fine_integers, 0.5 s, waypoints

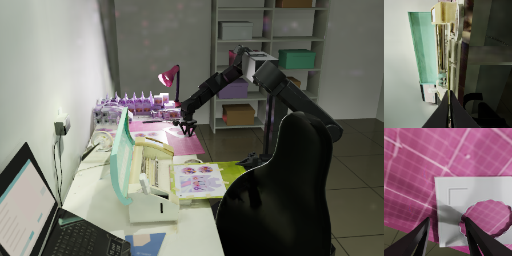R 333 -272 12, 1 0 -100, 56 -83 0, 48. L 134 222 36, 100 -1 0, 0 0 -100, 2. Camera 502 1789 805, -9 -94 -34, -100 9 0
33304,-27152,1204,30056,9126,86,4792,13386,22233,3635,-12060,12210,-12129,172

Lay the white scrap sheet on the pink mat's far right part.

33446,-27125,1104,30009,9116,126,3094,13359,22222,3642,-12060,12210,-12129,0
